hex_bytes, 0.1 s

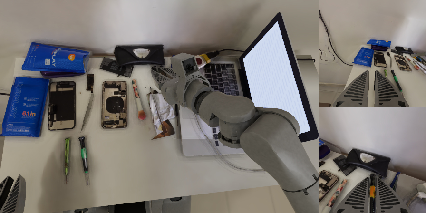R 73 589 325, -36 67 65, 88 1 48, 17. L -243 513 -5, -1 46 89, 98 -17 10, 17. Camera 609, 13 93 33, 99 -13 0

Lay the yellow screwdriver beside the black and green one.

800800800800800800FFF800800800800800800DA0
